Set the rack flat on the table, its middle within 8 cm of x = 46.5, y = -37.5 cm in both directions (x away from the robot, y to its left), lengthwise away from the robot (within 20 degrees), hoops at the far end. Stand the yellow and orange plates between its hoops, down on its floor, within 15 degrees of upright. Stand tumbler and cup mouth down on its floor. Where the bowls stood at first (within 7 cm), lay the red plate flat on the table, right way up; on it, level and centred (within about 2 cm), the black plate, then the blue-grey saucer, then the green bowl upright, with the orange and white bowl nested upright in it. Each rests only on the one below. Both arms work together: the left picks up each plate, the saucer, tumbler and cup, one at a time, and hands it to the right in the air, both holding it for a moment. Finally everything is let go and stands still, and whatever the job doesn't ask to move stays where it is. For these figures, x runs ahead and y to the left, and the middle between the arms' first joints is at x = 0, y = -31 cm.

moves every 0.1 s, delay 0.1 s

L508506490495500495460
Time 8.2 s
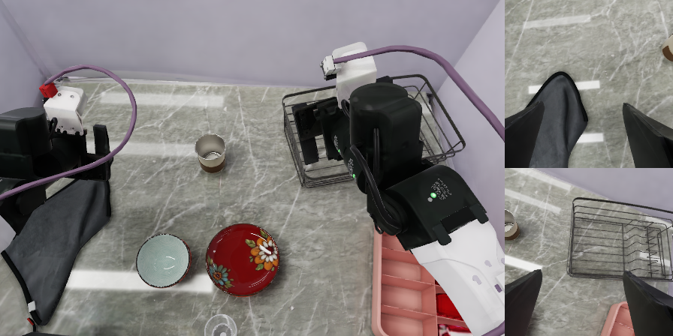C560 R535619341488540591595477523087 L422653346505557582599507489087

L515512479490500490460
L527518462483500483460
L537521449478500479485
L547519439475499477490
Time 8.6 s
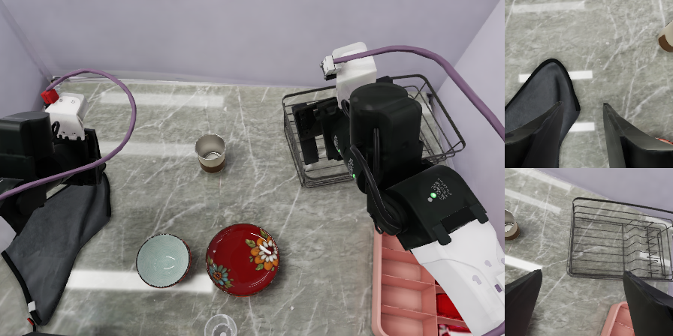C560 R535619341488540591595477523087 L424657341508565576600499491041

L550518433474498476500
L550518431472495479500
L548520431471492481500
L548520432470490485500
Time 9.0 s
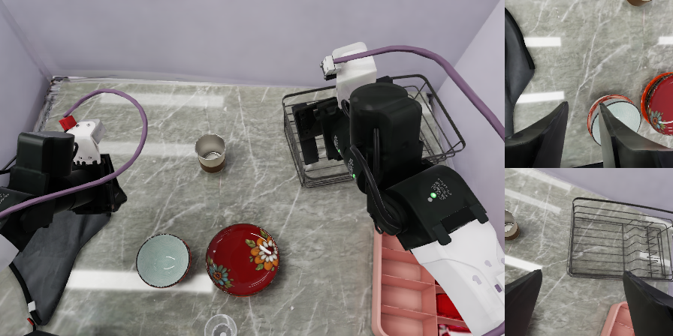C560 R535619341488540591595477523087 L440662322522579557597476495035

L546520433469488488500
L545520433470486492500
L543520435470485495500
L542522437471483500500
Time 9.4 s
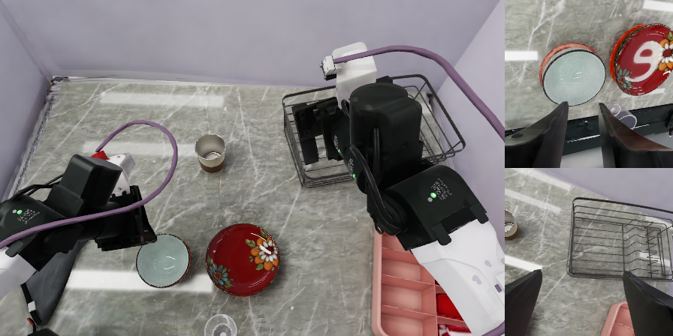C560 R535619341488540591595477523087 L454666305528588538594467505035

L540524439472482504500
L539524440474481508500
L539521441477481511500
L536517447482484512500
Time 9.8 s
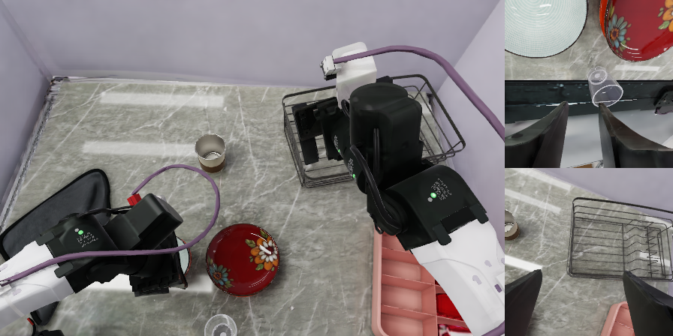C560 R535619341488540591595477523087 L470675281520597512595477522035

L534512453486486513500
L525507466492492510500
L517504475495497508500
L506501487498498506500
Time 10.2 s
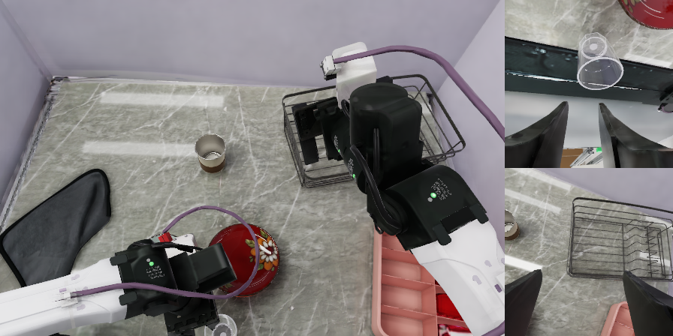C560 R535619341488540591595477523087 L481679267511599502596489527035

L499498495499498505500
L496497499500498504500
L495497500500498504500
L495497500500499503500
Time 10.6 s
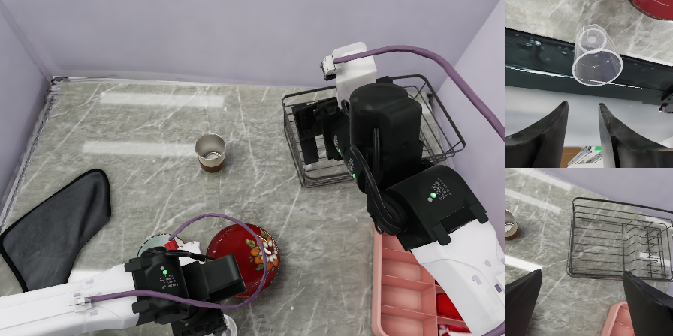C560 R535619341488540591595477523087 L482680266510600502595490529035

L495497500500499503500
L495498500
L496499500
L497500500
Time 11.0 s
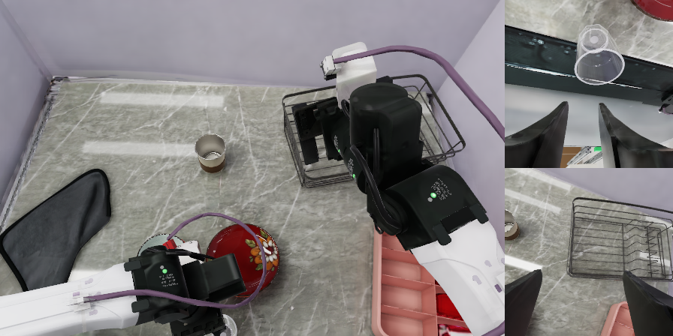C560 R535619341488540591595477523087 L481679266508600502595492530035

hold
hold
hold
hold
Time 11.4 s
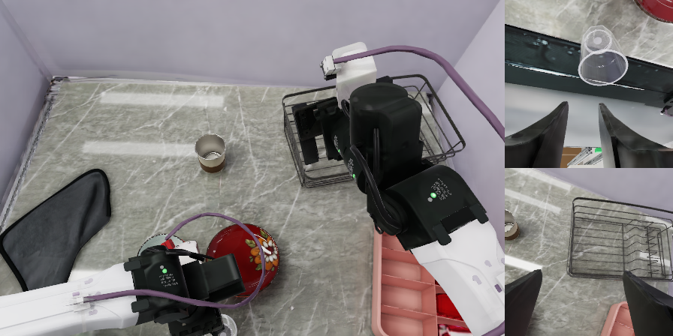C560 R535619341488540591595477523087 L481679266507600502595493530035

L506506501501500498500
L511513501502499495500
L512524500502500495500
L510535498502501495500
L506539498501501498500
L504538499
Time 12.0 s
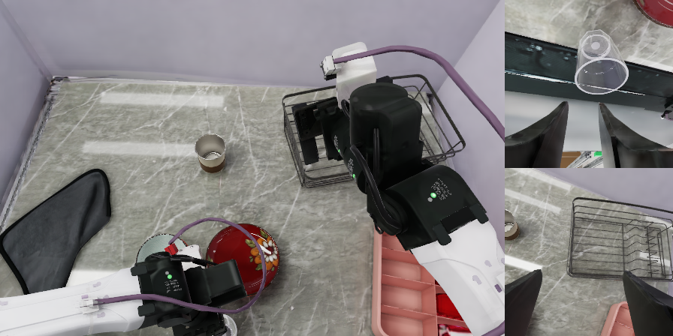C560 R535619341488540591595477523087 L481686266507600502595492530035

L501530499500500500500
L497524498500500501500
L498515498
L498510498
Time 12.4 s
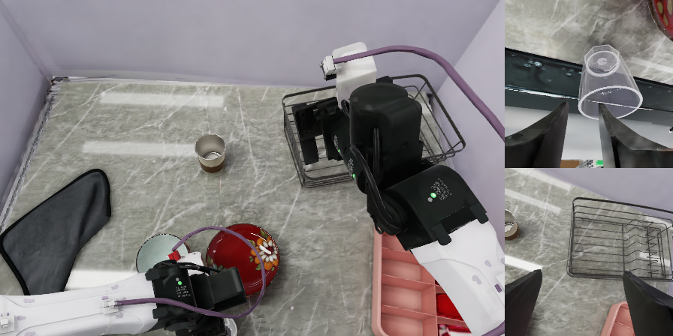C560 R535619341488540591595477523087 L481693265506600502595494530035

L499507498
L498507498
L498507498
L497507498
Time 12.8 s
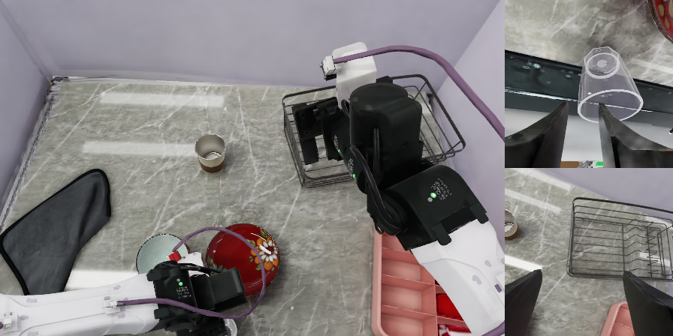C560 R535619341488540591595477523087 L481694266506600502595493530035

L498505498
L500502499
hold
hold
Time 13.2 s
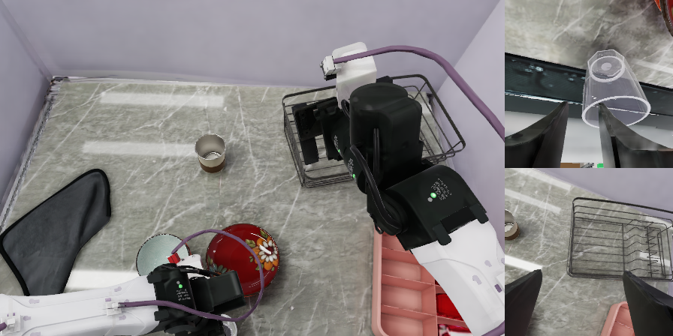C560 R535619341488540591595477523087 L481695265506600502595494530035

hold
hold
hold
L499500500500500500465
L499500500500500500465
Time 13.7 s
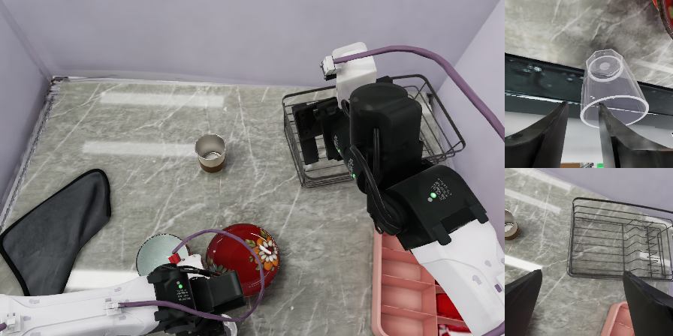C560 R535619341488540591595477523087 L481695265506600502595494530029

L499500500500500500478
L500500499499500500494
L500500499499500500494
L500500499499500500494
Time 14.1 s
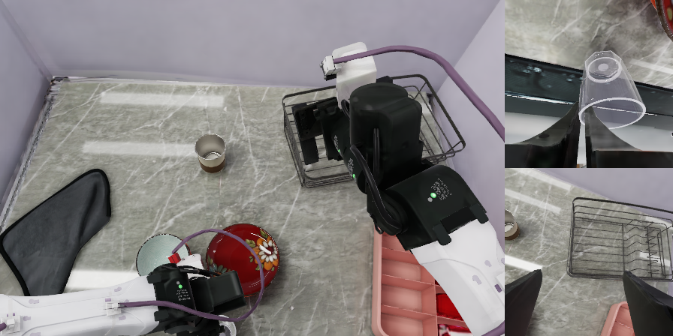C560 R535619341487540591595477523087 L481695265506600503595493530008

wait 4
R490504498496495508500 L496494498499500501494
R480508497493491516500 L492489496498500503494
R470513496486486526500 L497475502498499496494
R464517496481483533500 L503462508499497489494
R462521496476482537500 L510447522501495476494
R461520495474482539500 L518438538504492464494
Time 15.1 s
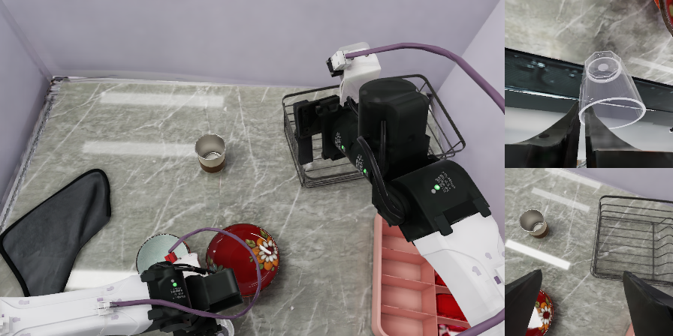C560 R530622342470544584594500534087 L480692266509600501594491532008

R462518494471483539500 L520436553508490456494
R463517495470483539500 L519439560512490453494
R464515496469484539500 L516446565516491452494
R465511497469484538500 L517446570521492451494
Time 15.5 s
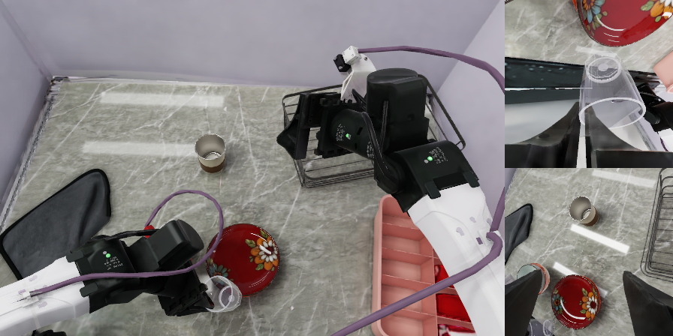C560 R522631342444550566583542538087 L482676281543589510578457546008

R466509497468484537500 L517443576529493450494
R467508497467484536500 L516437580535493450494
R469507498465484534500 L512431582542494451494
R471506498465484532500 L508425583548493452494
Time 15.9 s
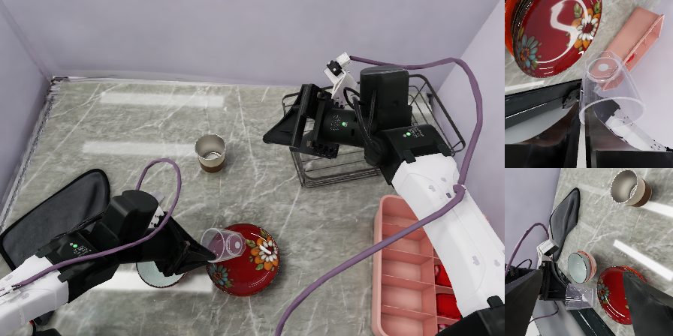C560 R514639344422545544559577526087 L483670302570564532547425547008

R473504498464483531500 L504428581551493456494
R475500500464482530500 L499432580553492459494
R478497502468483527500 L494445577550492465494
R480495503471484524500 L490456576548491469494
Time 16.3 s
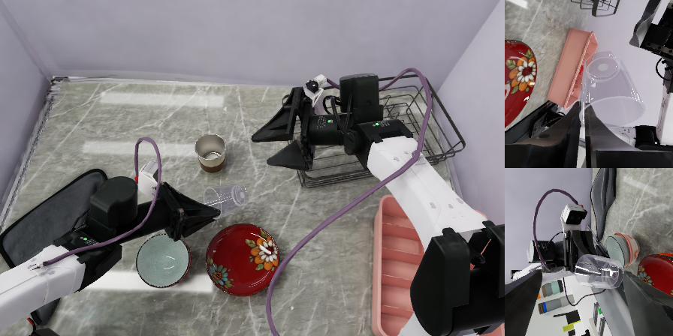C560 R506649346406531516530595494087 L486663324581527552516405526008

R485496502480488517500 L490473566538492477494
R489499502487491512500 L490488555528493484494
R492493500495493508500 L493480537523496488494
R494489498499494506500 L497461518522499490494
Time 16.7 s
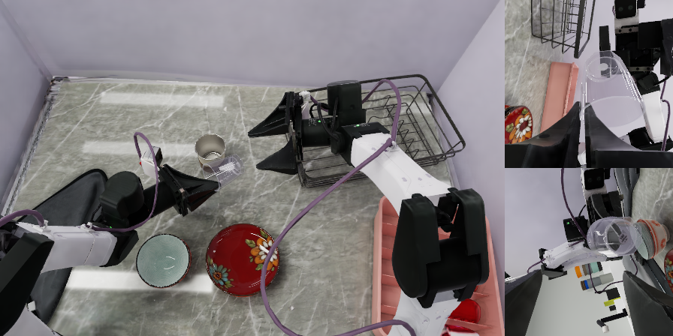C560 R504653348403522507520595477087 L484671339578513561504401516008

R495487496501495504500 L501447509522500491494
R495486496501495504500 L501454507519501492494
R495488497501496503500 L500463506515500494494
R495488496501496503500 L500466505514500495494
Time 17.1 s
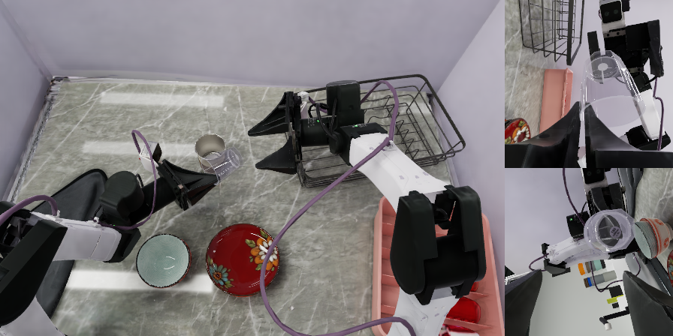C560 R503652348402520505518596477087 L484667342578504562499400507008

R496491497501496503500 L500470505512500496494
R498495497500498502500 L499478503509500497494
L498486501506500498494
L498492500503500499494
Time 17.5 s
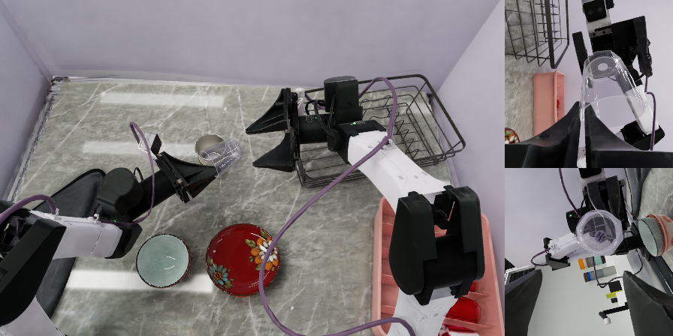C560 R502650348402517502516596478087 L485661343579496562495400499008

L499497499
R500503500
R500503500
R500503500
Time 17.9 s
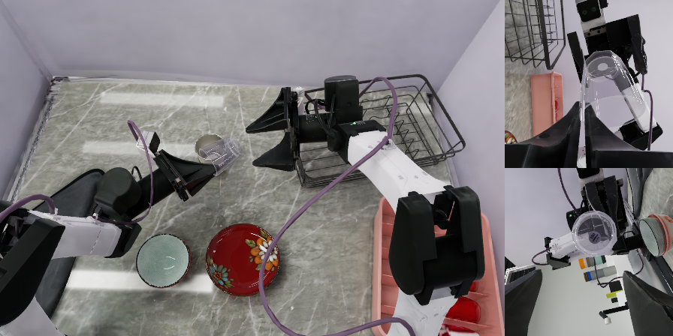C560 R502649348401517502516596479087 L484660343579493561494400497008

R500503500
R501503500
R501503499 L500502500
R501503500 L500503500
R500503500 L500503500
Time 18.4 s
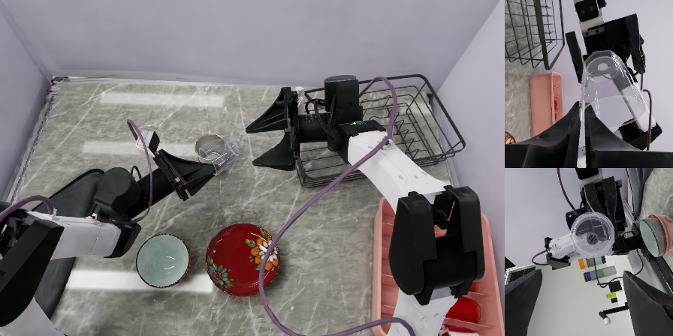C560 R502649348401517502516596478087 L484659343579493561494400496008

L500503500
L500503500
R494502503501501499500 L500503500
R487503505502502499500 L500503500
R478506504503502499500 L500503500
R471508503502502498500 L500502500
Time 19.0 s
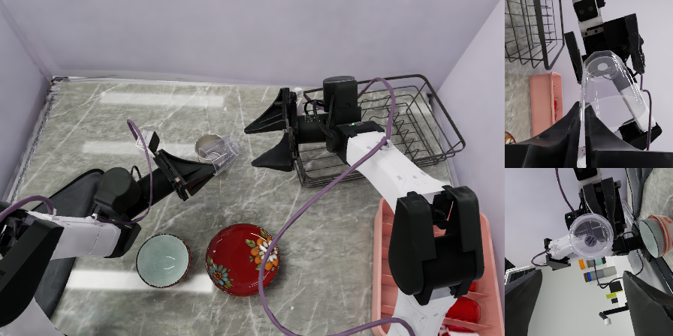C560 R500650348401517503516596479087 L484659343579493561494400496007

R470509501 L500502500
R471508502
R478507502501502499500
R484506502501501500500
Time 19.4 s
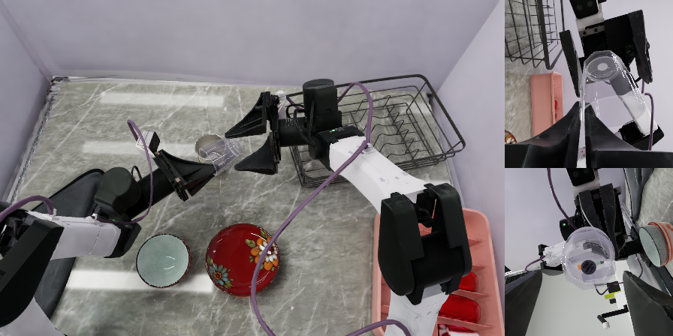C560 R491652346402518502518596479087 L484660343579494561495400497007

R491505503
R495503504
R498502504
R498501504
